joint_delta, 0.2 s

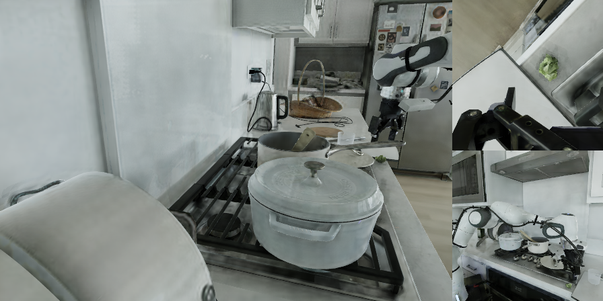R joints -26 34 -21 -77 13 114 -25, 560 -480 79, 6 -3 -100, 39 92 0, 87. Camera 286 701 400, 63 -71 -32, -75 -66 0

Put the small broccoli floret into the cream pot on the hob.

R499503501495498499494460
